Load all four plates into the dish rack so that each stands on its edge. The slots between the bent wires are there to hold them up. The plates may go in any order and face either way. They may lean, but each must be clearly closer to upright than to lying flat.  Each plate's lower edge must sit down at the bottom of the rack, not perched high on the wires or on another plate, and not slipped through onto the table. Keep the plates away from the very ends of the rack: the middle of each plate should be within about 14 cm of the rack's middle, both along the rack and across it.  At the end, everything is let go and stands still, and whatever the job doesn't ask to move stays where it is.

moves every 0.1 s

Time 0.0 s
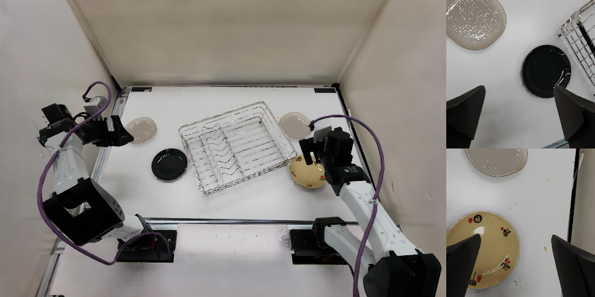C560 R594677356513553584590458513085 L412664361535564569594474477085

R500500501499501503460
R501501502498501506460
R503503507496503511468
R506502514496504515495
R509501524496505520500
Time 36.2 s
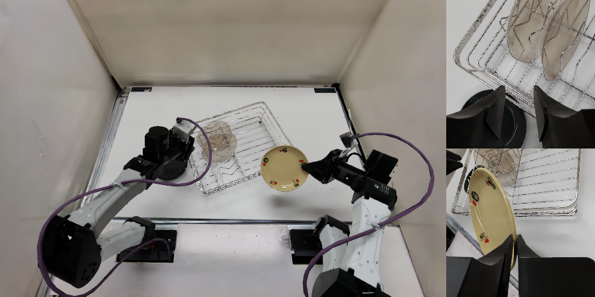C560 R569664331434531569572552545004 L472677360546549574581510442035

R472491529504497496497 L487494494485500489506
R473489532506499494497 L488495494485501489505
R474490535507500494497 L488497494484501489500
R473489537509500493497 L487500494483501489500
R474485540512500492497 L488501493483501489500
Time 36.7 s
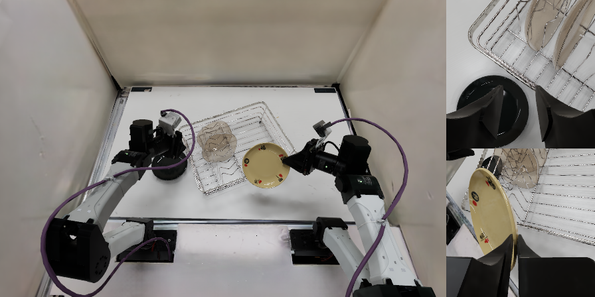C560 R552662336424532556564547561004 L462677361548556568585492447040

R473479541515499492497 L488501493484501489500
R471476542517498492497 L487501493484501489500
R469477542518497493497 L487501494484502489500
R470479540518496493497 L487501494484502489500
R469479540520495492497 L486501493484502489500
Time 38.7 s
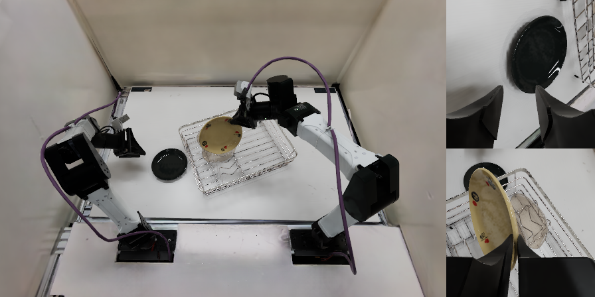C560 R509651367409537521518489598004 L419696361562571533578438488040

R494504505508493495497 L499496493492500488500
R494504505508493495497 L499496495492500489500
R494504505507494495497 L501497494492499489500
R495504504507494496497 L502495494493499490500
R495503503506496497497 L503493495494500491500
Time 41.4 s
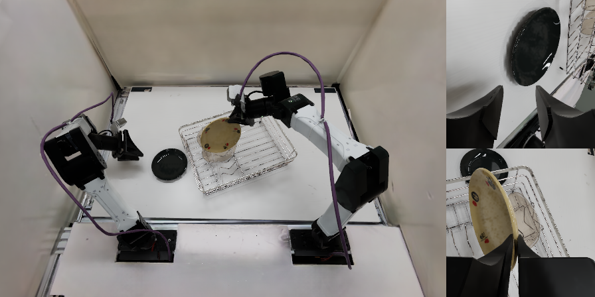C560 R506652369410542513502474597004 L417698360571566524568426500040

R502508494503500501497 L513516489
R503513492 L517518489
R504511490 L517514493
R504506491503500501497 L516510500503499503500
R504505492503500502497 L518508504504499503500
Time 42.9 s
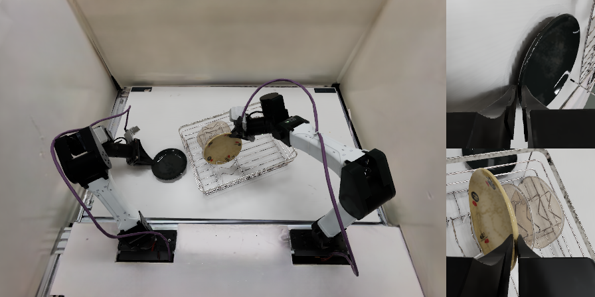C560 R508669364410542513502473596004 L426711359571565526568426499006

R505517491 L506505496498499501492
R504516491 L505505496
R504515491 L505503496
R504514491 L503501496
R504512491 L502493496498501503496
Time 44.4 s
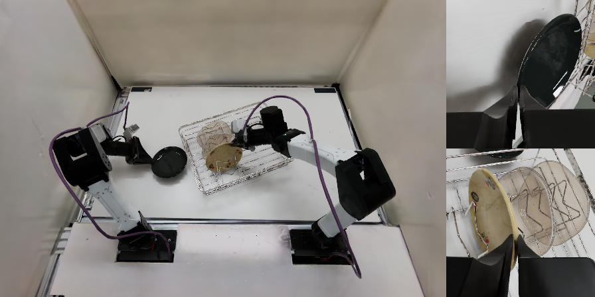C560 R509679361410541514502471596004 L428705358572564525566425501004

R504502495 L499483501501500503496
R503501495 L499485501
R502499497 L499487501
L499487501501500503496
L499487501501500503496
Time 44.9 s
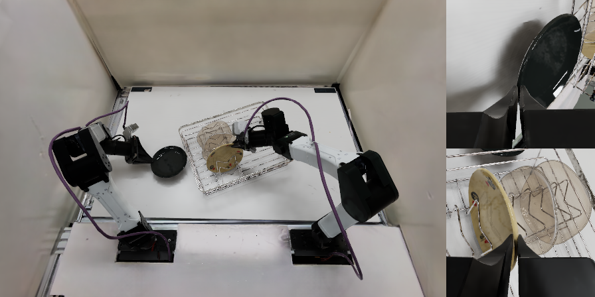C560 R510679359410540514502471596004 L428703358572565525567425501004

L499488501
L500492501
L500498500
L500502499
L500503499
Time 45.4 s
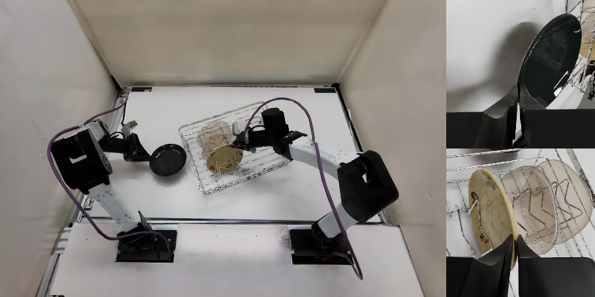C560 R510679359410540514502471596004 L428700358571566525568427500004

L500503499
L500503500
L500502500
L500502500
L500502500
L500502500
L500502500
L500502500
L500502500
L500502500
L500502500
L500502500
L500502500
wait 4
R500500500500500499521 L498493500503501502496
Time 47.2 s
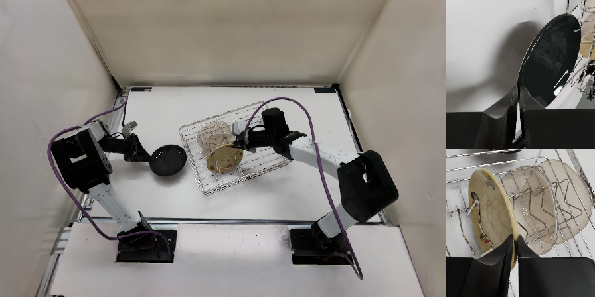C560 R510679359410540514502471596005 L428701358571566525568427501004

R500501500500500499521 L497486499505502503496
R500500500500500500518 L493472496509504506496
L489458493513505509496
L489457493513505510496
R502500500 L491451492515506511496
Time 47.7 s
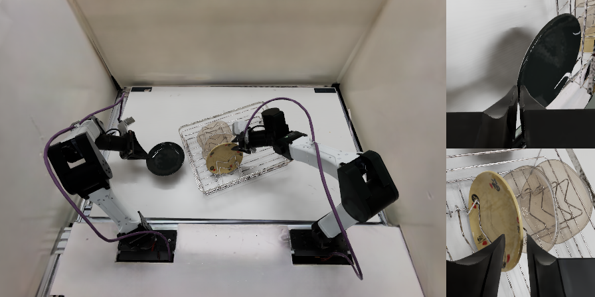C560 R510679359410540514502471596024 L426693357568568528572431493004

R504499500 L495452489515506512496
R504498499 L499456487513507511496
R507497498 L507454488515507512496
R510496497 L514454490516507512496
R512495497 L517458491515506512496
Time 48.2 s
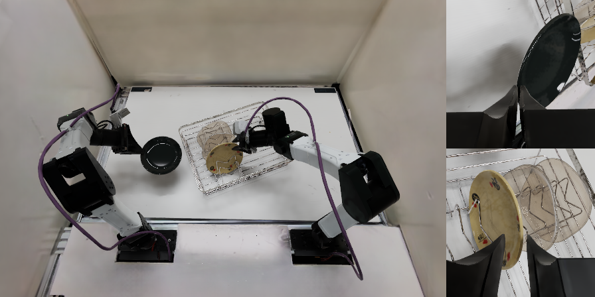C560 R511678359410541515503471596024 L427677355562570536579442478004

R514494496 L526462492514507512496
R514495495 L531467493513506511496
R514496494 L533471494511504510496
R517495492499497499500 L535475495511502509496
R519495490499496497500 L535479497511501510496
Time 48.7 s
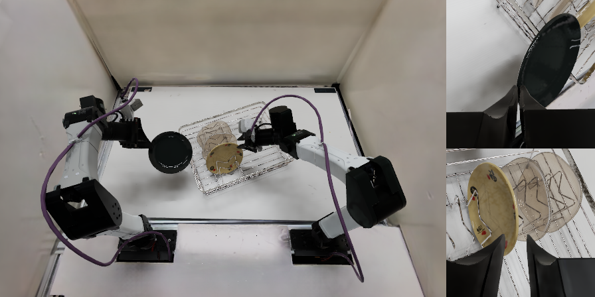C560 R516676359411542517504471596024 L441664352557571541581457461004

R521494489499496497500 L534482499511500509496
R521492489499495497525 L535483502512500510496
R521489490500495498525 L534484504513499509496
R520488491500495499518 L533485506514498509496
R520485491501495500537 L534485507515498509496
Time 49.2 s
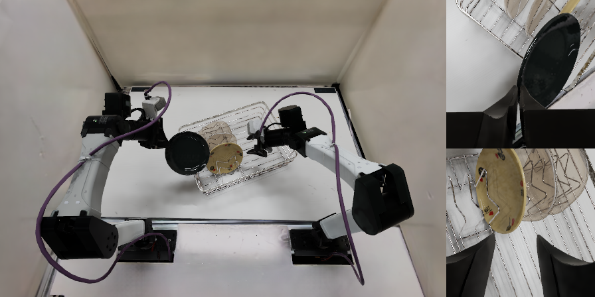C560 R525676357413547515502473596054 L458658350554572544581470450004

R520484490501495501536 L534484509516497509496
R519484490501495502526 L533484511516497509496
R519484489501495503500 L533484511517496509496
R518484489500496503500 L533483512519496509496
R517484489500496504500 L533481513521496508496
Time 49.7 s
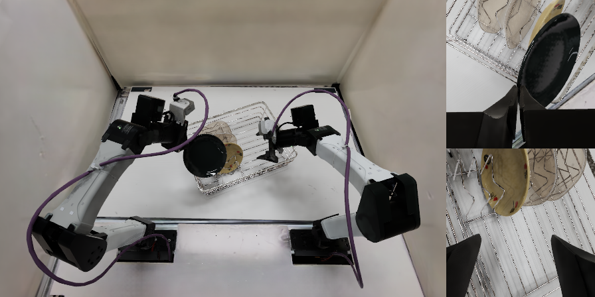C560 R534673355413548515502473596085 L476656347549573548579485441004

R518483489501496504500 L535478514523496508496
R519482488501496505500 L535477516525496508496
R517483489501496505500 L530477517523495506496
R517482488501496505500 L528478519524496506496
R516483488501495506500 L524478520524495505496
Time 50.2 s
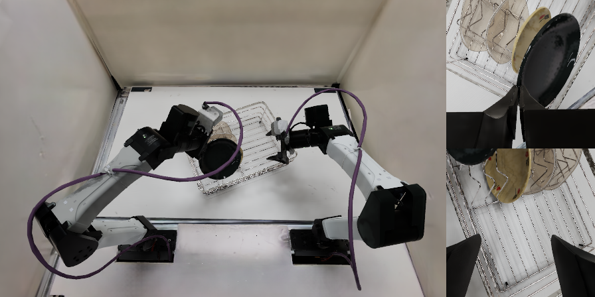C560 R542670352413546516503472596085 L489656345543571556575506434004

R515483488500496506500 L522476520524496504496
R513483488500496506500 L519476518523497503496
R510484488500496506500 L512478519522497502496
R508484489501496505500 L508479519520497502496
R506485491501496505500 L506482517519498502496
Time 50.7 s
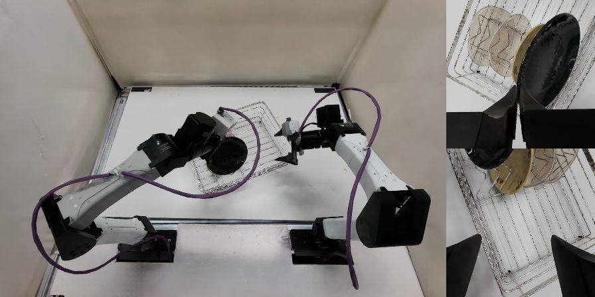C560 R549668350412545516503472596085 L496653345541564565572521434004

R503486492501496505500 L504485515516498501496
R503486493500497506500 L503489513514498501496
R504487493500497506500 L502489512514498501496
R505486493500498506500 L502489512514498501496
R503487494500498506500 L502488511513498501496
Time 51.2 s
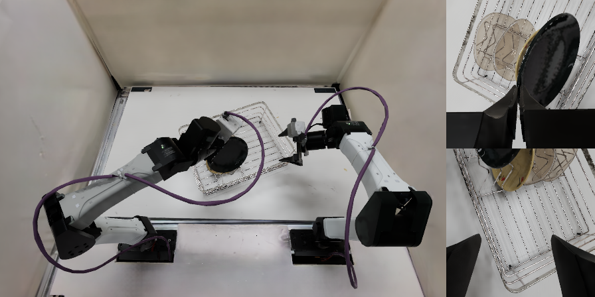C560 R552667349412545516503471596085 L497654346539562568569529434004

R499489495500497506500 L501487512512498499496
R497489496500497506500 L500486512511497498496
R496489497500498506500 L500487511510497497496
R497489498499498505500 L500487511509497497496
R497490499499499505500 L500486510509497497496
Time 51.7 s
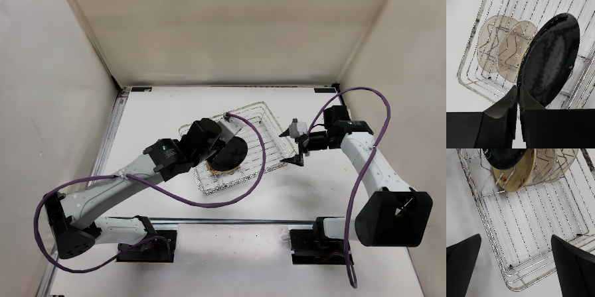C560 R552666348411543515502470596085 L497654347538560570569533435004

R497491499499499505500 L500486509508497497496
R498496499499499504500 L501487507507498497496
L501489504505499497496
L501493502503499497496
L501496500
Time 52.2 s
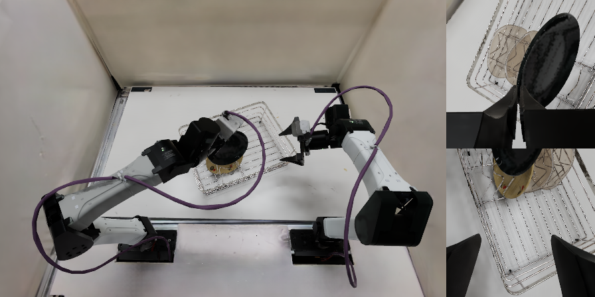C560 R551664348409539514502471596085 L497650349538553576571536439004

hold
L501502499
L500503499
L500503499
L500503499
L500503499
L500503499
L500503499
L500502499
L500502499
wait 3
L499503498
L499505497500501500496
L499509495
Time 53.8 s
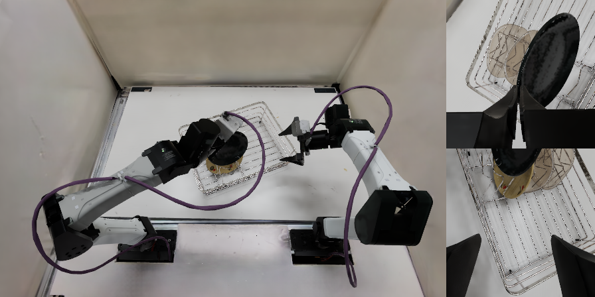C560 R551664348409539514502471596085 L497652348537555575571536439004

L499510494501503499496
L501507494503503497496
L503505496504502496496
L506504497504502496496
L508505498504501496496
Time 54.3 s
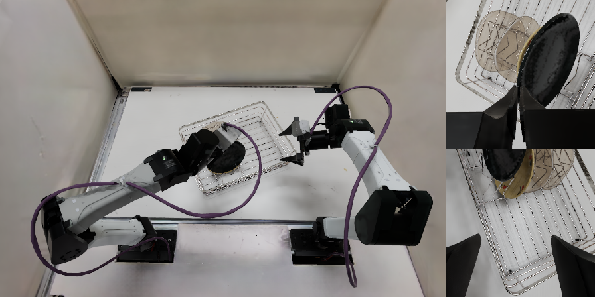C560 R551664348409539514502471596085 L496659345538556573569536437004

L507506498504500496496
L506506497504500496496
L505506498504499496496
L505507498505498495496
L505511498505498495496
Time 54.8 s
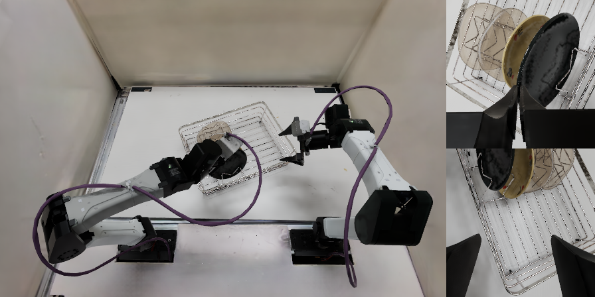C560 R551664348409539514502471596085 L498668342540557572567536435004

L505514498504498496496
L504506501504497495496
L505502502505497495496
L505502503505497495496
L505505502504498496496
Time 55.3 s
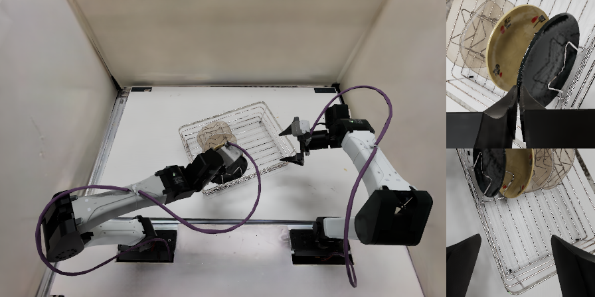C560 R551664348409540514502471596085 L498674340540556573567536435004

L503503502504498497496
L503500503504498497496
L504500503504498497496
L503502503503498497496
L503503503503497497496
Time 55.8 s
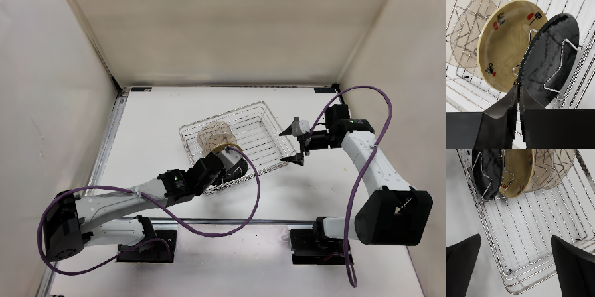C560 R551664348409540514502471596085 L499677339541555573568535436004

L503503503503497498496
L502504502503498499496
L502503503502498499496
L501502504
L500501504
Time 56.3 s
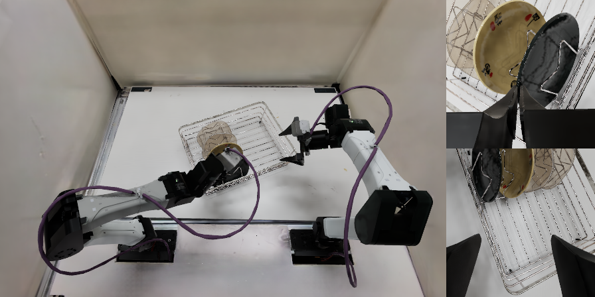C560 R551664348409540514502471596085 L499678339541553574569535436004

L500501503
L500501504
L500501503
L500500502
hold
hold
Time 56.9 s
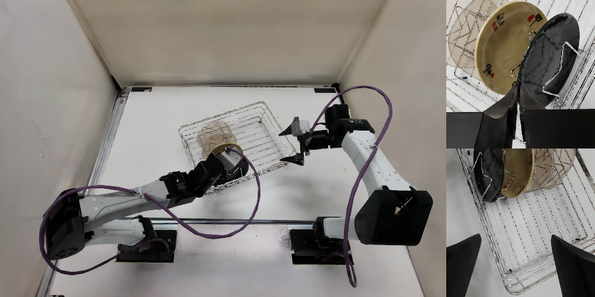C560 R551664348409540514502471596085 L499678340540553575570535438004

hold
hold
hold
L500500500500500500520
L500500500500500500520
L500500500500500500517
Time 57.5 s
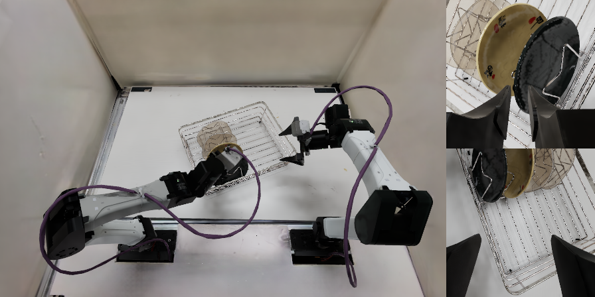C560 R551664348409540514502471596085 L500678340540551576571535439022

L499502499
L499502499
L499503498
L499503498
L499503499
L499502499
L497500495
L495497492
L491492485
L487486481
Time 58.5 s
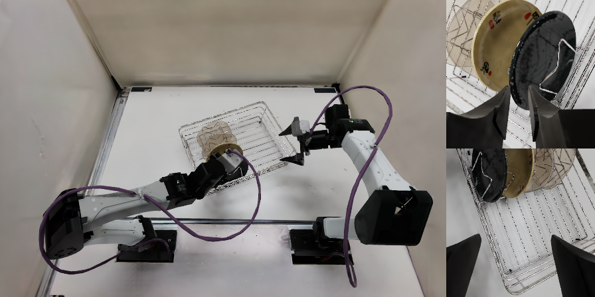C560 R551664348409540514502471596085 L499678337541553575569536437023

L477480478501499500513
L467478477501499500513
L466483481500498501510
L460487483499498502540
L458491484499498504540
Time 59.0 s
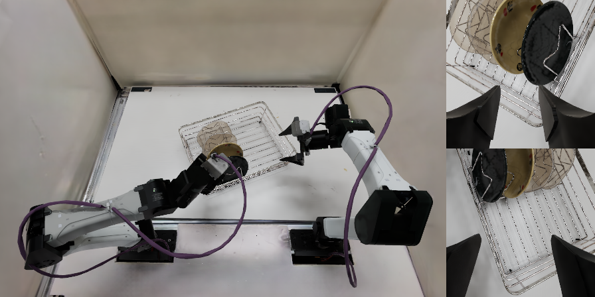C560 R551664348409540514502471596085 L491669330543550575570534437060

L458494485499498504537
L460493487499498504512
L465496489499499504507
L470498490498499505500
L475498492499499504500
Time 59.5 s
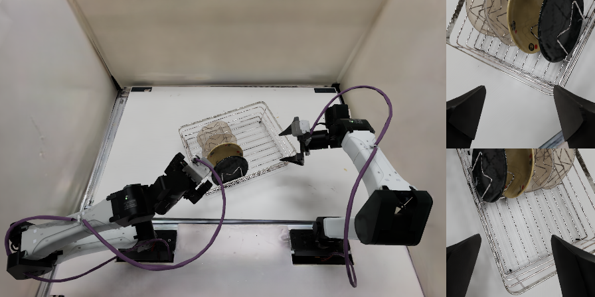C560 R551664348409540514502471596085 L480666325542550575570534438084

L481498494499500503500
L484496496
L486495497
L487495497
L488494497
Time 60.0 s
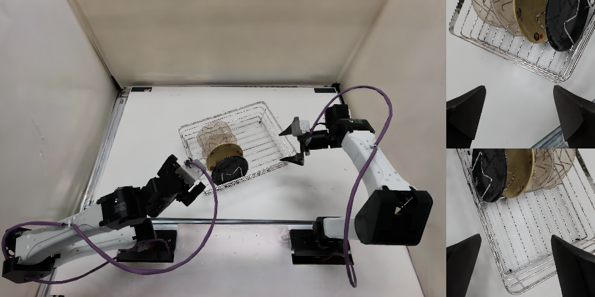C560 R551664348409540514502471596085 L474666323541552575570535438084

L488494497
L489493498
L493493498
L496493499
L499494499
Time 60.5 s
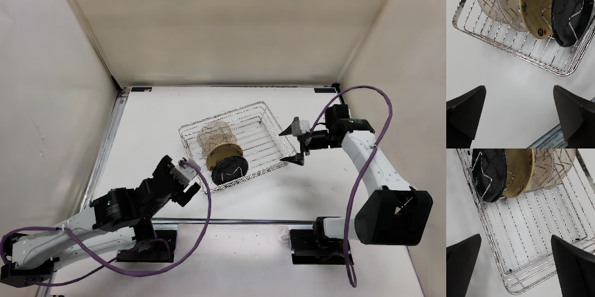C560 R551664348409540514502471596085 L471665323540551576571534439084

L499493499
L499493499
L499493499
L500492500
L500492500
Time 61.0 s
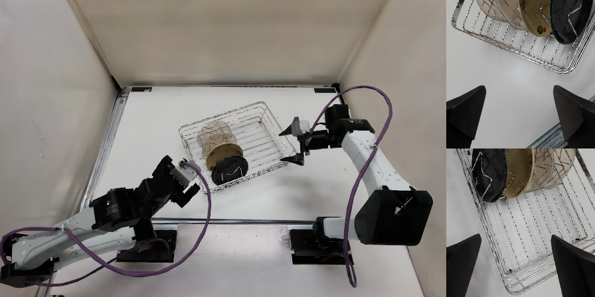C560 R551664348409540514502471596085 L470666322540552575570535438084

L500493501
L500496500
hold
hold
hold
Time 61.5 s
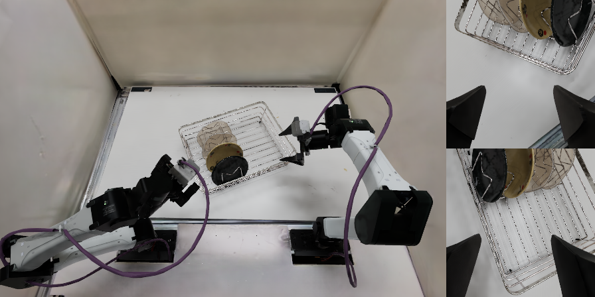C560 R551664348409540514502471596085 L470664322541551575570535438084

hold
hold
hold
hold
hold
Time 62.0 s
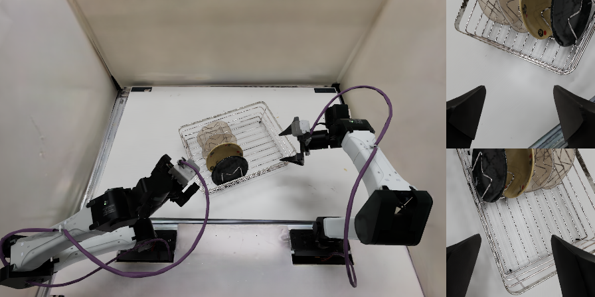C560 R551664348409540514502471596085 L470664322541551575570535438084

hold
hold
hold
hold
hold
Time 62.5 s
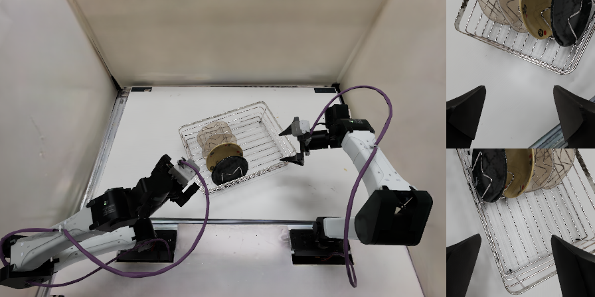C560 R551664348409540514502471596085 L470664322541551575570535438084

done
